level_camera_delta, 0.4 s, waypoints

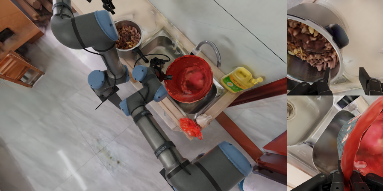R 155 893 319, 58 79 21, 82 -53 -22, 5. L -210 863 804, 43 89 -15, -6 19 98, 47. Camera 1819, 0 97 22, 100 0 0

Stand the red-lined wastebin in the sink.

R572652502474502537495 L500500500500500500501
